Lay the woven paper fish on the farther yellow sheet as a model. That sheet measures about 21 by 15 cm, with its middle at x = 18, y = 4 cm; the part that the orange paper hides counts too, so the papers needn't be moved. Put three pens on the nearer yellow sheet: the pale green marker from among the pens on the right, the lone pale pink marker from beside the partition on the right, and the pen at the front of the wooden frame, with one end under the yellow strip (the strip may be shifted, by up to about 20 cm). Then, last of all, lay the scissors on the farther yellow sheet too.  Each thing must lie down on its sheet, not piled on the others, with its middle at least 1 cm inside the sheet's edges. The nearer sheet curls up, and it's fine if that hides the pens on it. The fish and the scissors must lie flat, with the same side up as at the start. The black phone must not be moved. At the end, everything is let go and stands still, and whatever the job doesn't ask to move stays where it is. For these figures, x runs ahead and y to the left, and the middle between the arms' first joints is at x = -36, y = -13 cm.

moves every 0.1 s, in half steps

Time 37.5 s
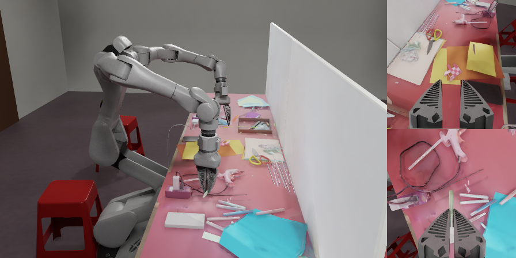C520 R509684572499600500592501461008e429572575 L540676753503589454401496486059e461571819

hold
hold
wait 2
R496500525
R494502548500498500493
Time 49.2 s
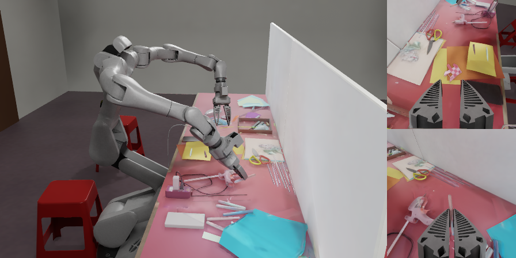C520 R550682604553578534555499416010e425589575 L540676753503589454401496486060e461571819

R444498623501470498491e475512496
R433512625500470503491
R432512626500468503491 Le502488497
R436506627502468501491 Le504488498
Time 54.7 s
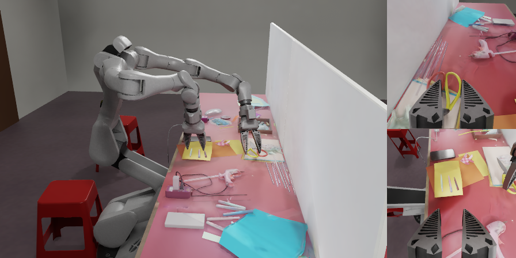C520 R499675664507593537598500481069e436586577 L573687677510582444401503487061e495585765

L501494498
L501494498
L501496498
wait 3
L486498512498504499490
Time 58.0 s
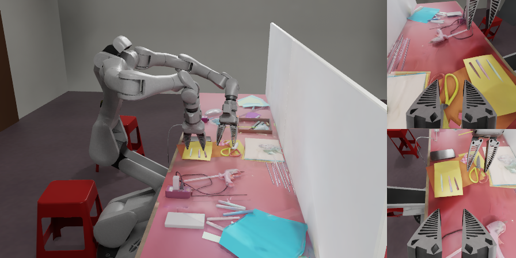C520 R499675664507593536598500481069e436586577 L540686708487582444404502526077e484583797

L523428605503474500500
L525460632504468501500
L522480647506466502500
L523482645506466502500
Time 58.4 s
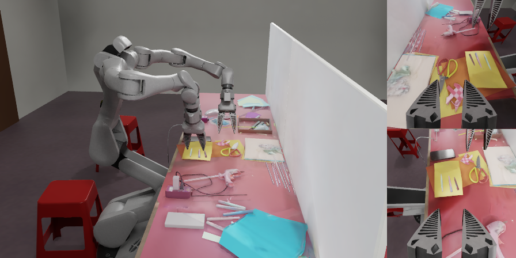C520 R499675664507593536598500481069e436586577 L544679733497584446400501507077e473576811

L523482645503466502496
L521482644503466502500
L521484641504468501495
L521482634504470501500
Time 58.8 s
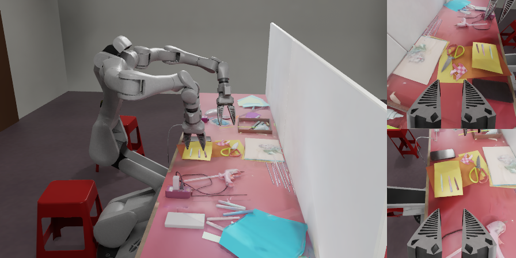C520 R499675664507593536598500481069e436586577 L547677760507586449401500486072e462574818

L517486600504476501500
L514488568502484501500
L509492532500492500500
L506494512
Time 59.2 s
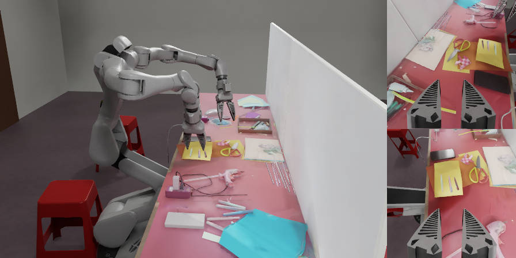C520 R499675664507593536598500481069e436586577 L549676772511587451403499477071e459573820

L504494501
L506494499
L506496499
L506496499
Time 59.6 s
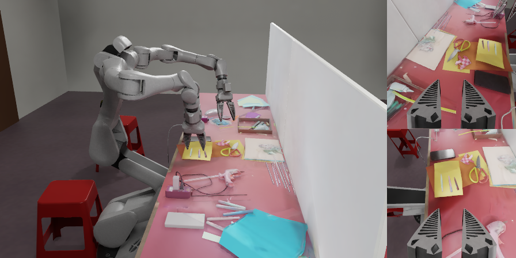C520 R499675664507593536598500481069e436586577 L549675772511586451403499476071e459572821

L503496500
L503496500
hold
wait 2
R510500480499512502500
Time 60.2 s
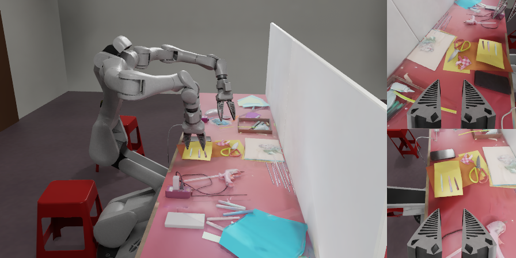C520 R499675663507593536598501479069e436586577 L549675772511586451403499476071e459572821

R520502460496522505500
R539504422492542507488
R554506393491558508488
R559508376489566512484
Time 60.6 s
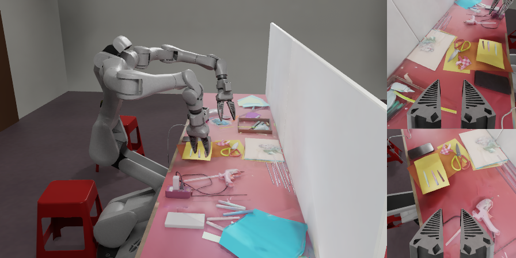C520 R508676647513595529587504450054e436586577 L549675772511586451403499476071e459572821

R555512374490566513492
R554516375489564514486
R554516375489566514492
R555514378488566513487
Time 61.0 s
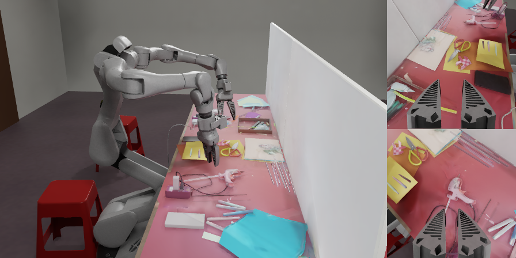C520 R519678622514598515554505416036e441586579 L549675772511586451403499476071e459572821

R554514375489566512491
R554516383490564513486
R550520387489564514491
R546540417491546508493e550494533
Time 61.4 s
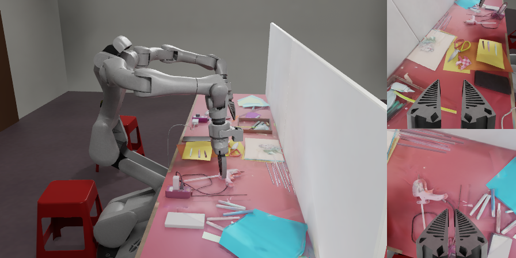C520 R528683599508600503512502401018e451586585 L549675772511586451403499476071e459572821

R543560440493528502500e540506530
R534554475498512499500
R515548496
R499534504
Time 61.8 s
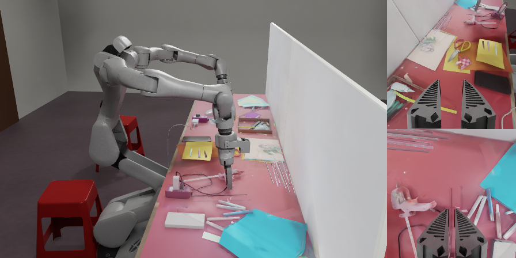C520 R533691594508600500504500400017e455587588 L549675772511586451403499476071e459572821

R499516502
R499508502
R499506502
R499506502
R499506502
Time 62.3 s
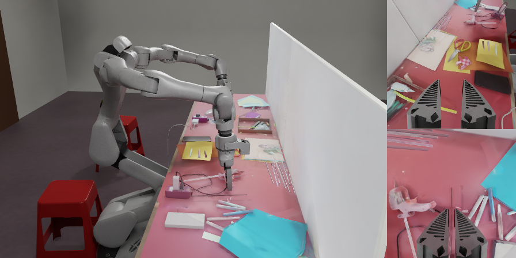C520 R533692594508600500504500400017e455588588 L549675772511586451403499476071e459572821

R499504502
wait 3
R500504500
R502508501
R502508501
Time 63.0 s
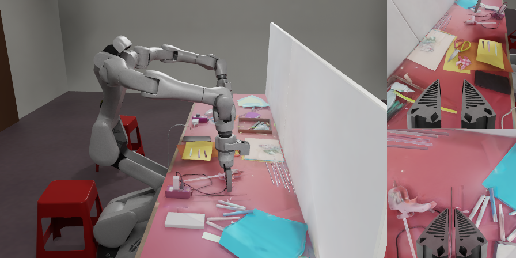C520 R533693594508600500504500400017e455588588 L549675772511586451403499476071e459572821

R501508498
R501508498e501484498
R501510498e503482500
R519492505
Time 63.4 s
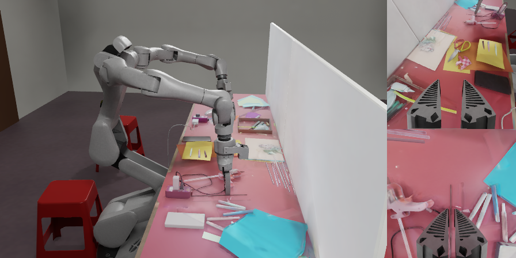C520 R532697594507600500504500400017e456587589 L549675772511586451403499476071e459572821

R516494505
R507502500
R506504499
R501508498e502488501
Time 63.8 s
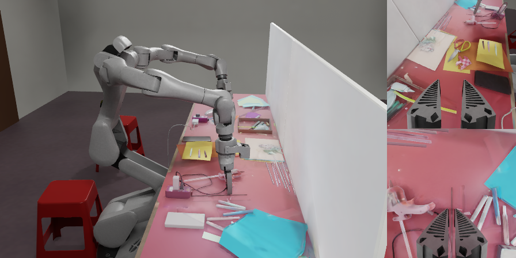C520 R533698594507600500504500400017e456587589 L549675772511586451403499476071e459572821

R501510498e502486501
R515496504
R514496505
R507498500
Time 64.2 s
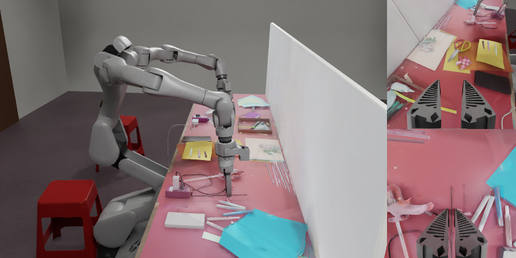C520 R533699594508600500504500400017e457586589 L549675772511586451403499476071e459572821

R504498501
R503500500
hold
R503500500e502484501
R503502500e503482502
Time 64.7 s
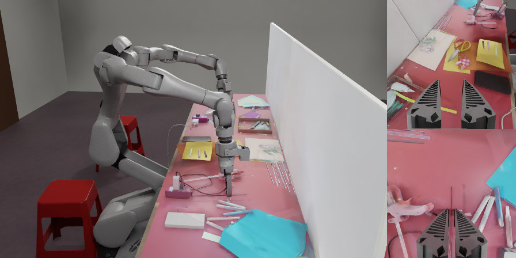C520 R533699594508600500504500400017e457586589 L549675772511586451403499476071e459572821

R500500500
R500500500
R495504496
hold
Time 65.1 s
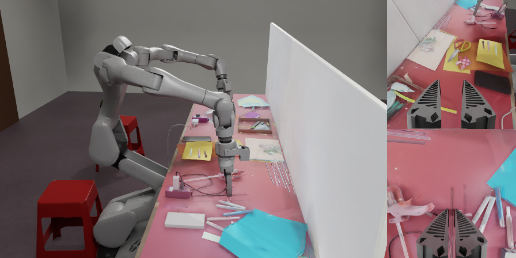C520 R534699594508600501504500400017e457586589 L549675772511586451403499476071e459572821

hold
hold
R498500499500500500484
R498500499500500500484
hold
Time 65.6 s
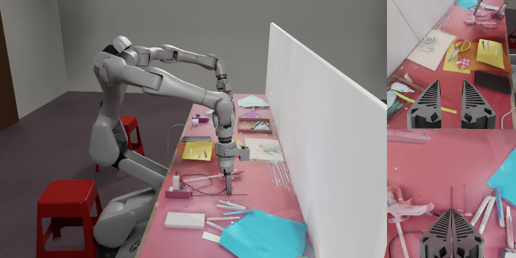C520 R533699594508600501504500400000e456586589 L549675772511586451403499476071e459572821

hold
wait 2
R500498493
R501496486
R503496480
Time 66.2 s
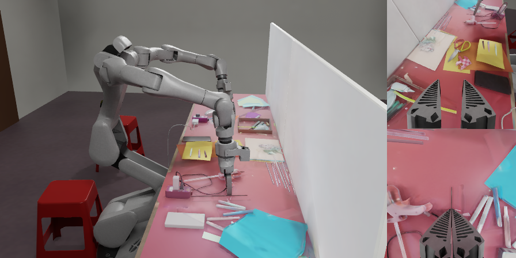C520 R534699592508600500504500400000e456586589 L549675772511586451403499476071e459572821

R504496478
R502498484
R500500487
R500500487e506486505
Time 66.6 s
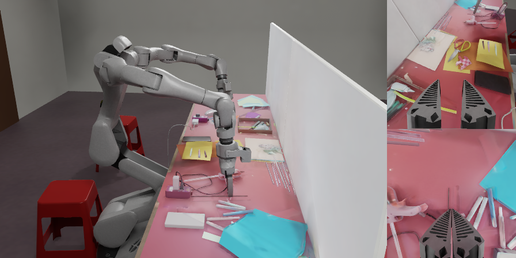C520 R533699589508600500504500400000e457586589 L549675772511586451403499476071e459572821

R500500487e506486505
R513492492
R512494491
R510496493
